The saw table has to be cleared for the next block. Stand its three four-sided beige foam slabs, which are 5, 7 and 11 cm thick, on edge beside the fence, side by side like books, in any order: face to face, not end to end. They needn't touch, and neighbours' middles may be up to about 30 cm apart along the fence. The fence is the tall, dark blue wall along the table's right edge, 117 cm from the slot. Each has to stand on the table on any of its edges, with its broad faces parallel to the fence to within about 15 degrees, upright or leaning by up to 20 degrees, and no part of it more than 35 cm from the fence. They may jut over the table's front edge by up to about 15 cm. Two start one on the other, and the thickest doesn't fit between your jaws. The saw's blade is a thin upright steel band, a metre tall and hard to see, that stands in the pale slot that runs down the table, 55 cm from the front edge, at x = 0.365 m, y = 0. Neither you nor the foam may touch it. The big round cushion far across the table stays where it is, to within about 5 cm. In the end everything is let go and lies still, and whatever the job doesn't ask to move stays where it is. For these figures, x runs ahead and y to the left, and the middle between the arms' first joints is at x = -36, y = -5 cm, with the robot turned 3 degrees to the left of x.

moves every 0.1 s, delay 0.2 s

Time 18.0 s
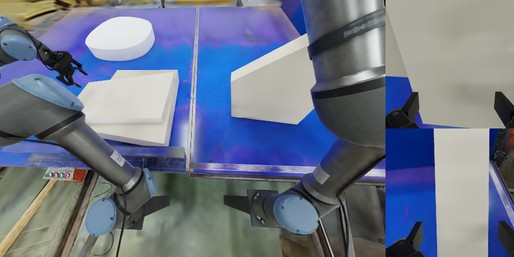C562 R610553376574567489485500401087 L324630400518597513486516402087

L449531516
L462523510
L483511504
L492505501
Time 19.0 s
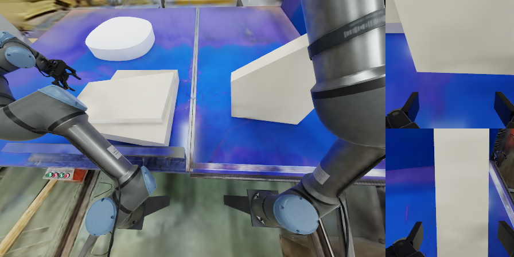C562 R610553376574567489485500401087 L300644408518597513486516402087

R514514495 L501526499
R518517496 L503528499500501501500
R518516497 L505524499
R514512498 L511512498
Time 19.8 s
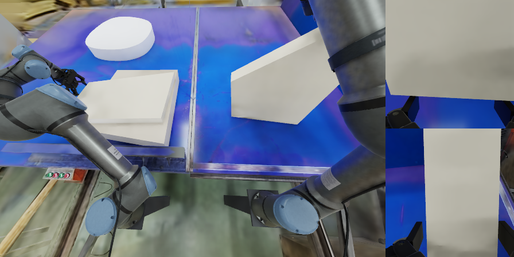C562 R617561373573567488485499401087 L304658406518598512486515402087

R500500501500500500460 L519498496
R503495500500499500460 L519498497
R505489499500498500460 L519499496
R518482496500493500460 L519498497
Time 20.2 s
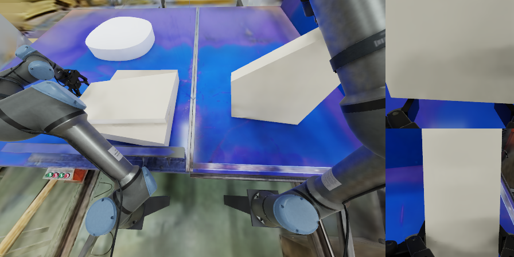C562 R618562373573567488485500401071 L310658405518598513486515402087

R529480494501488500490 L519498496
R545484489501481500490 L520498496
R552489487500477500490 L519498496
R561494484500473499490 L519498496
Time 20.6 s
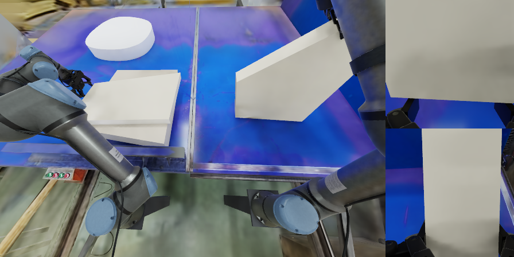C562 R625556372574567496495500400070 L316658404518598512486515402087

R563495484500471499490 L519498497
R565496483500470499490 L516498497
R565496483500471500490 L512498498
R565496483500471500490 L504492500
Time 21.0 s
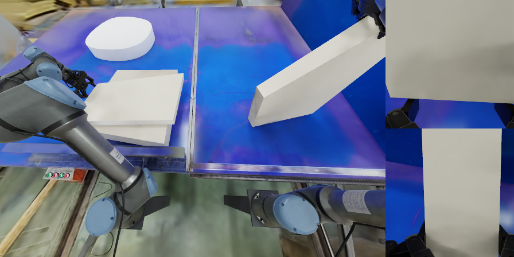C562 R646554367571567521528500404070 L322658402518598513486515402087

R565497483500471500490 L499486501
R564497483500471499490 L491471503
R565497483500471499490 L487462503
R566498482500473500490 L481448505
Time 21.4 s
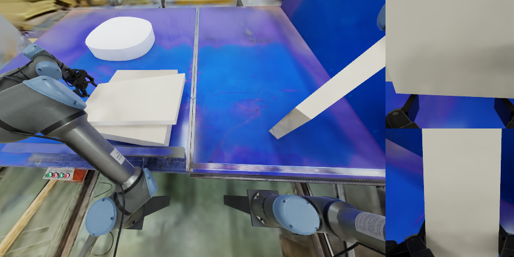C562 R669553362559567545561500421070 L324654402518598512486515402087

R569499482500475500490 L480442505
R570499481501478500490 L482450504
R572499481501478499490 L486464502
R572500481500479500490 L493484501
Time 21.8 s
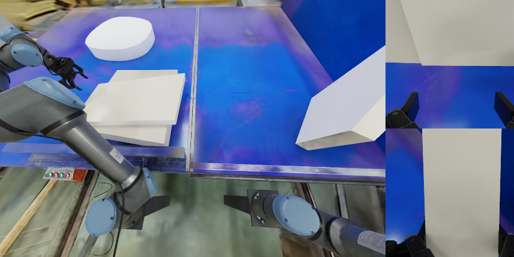C562 R693553356540567562584500445070 L318636404518598513485515402087

R573500480500479500490 L496493500
R572501480500480500490
R572501480500479499490
R568502482500482499490
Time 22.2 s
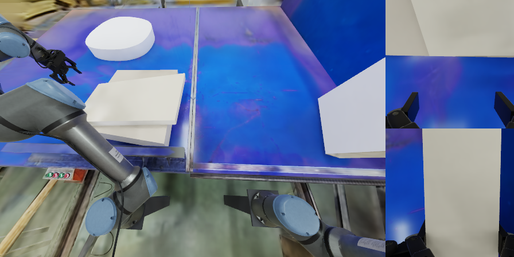C562 R719553349523567571595501469070 L315630404518598513485515402087

R565503483500484500490
R557506485500489500490
R553506487500492500490
R548508489500496500490
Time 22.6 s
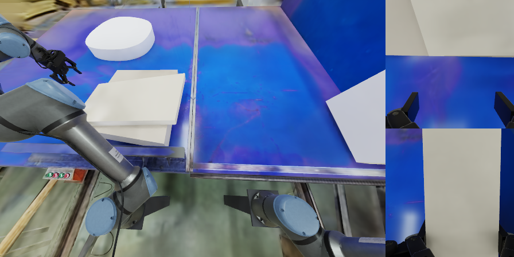C562 R743554343507567574600500491070 L315630404518598513486515402087

R547508490501497500490
R536507492
R526506494
R512503497
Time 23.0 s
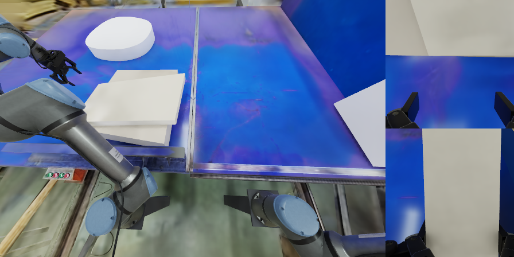C562 R760556340502567575600500497070 L315630404518598513486515402087

R506502499
hold
hold
hold
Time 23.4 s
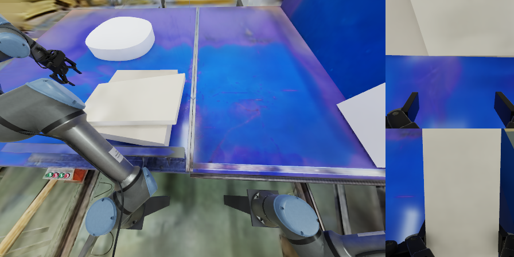C562 R765558339502566575600500497070 L315630404518598513486515402087

R502503500499500499490
R504506500499501498490
R505509500
R504510501
R501505500
R500504500
R499503499500500500517
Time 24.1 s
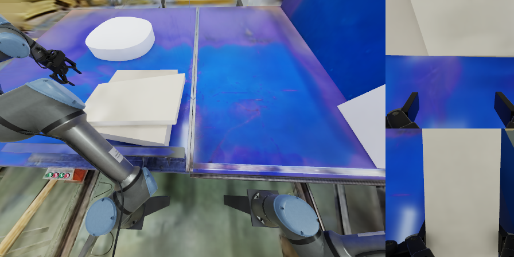C562 R766561339504567574600498496070 L315630404518598513486515402087

R500503499500500500517
R500502499500500501517
R500501499500500500513
hold
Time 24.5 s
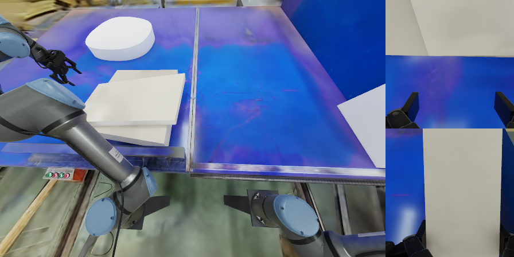C562 R766561339504567575600498497080 L315630404518598513486515402087

hold
hold
hold
hold
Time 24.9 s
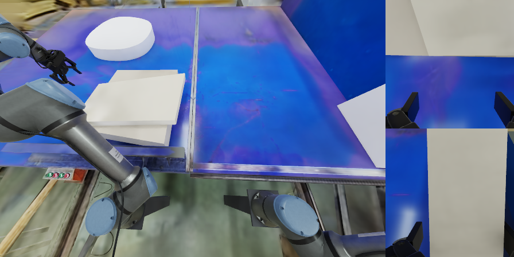C562 R766562339504567574600498497087 L315630404518598513486515402087

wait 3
R500497494501500500500
R499493488503500500500
R498487476507500500500
R497484469509500500500
R484483467508500500500
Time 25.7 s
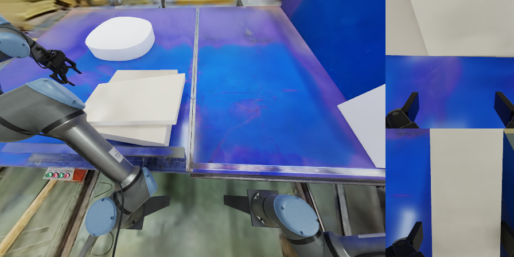C562 R766560336504565576600498497087 L315630404518598513486515402087

R471485471506500500500
R451489477502500501500
R442492480
R429502490496498505500
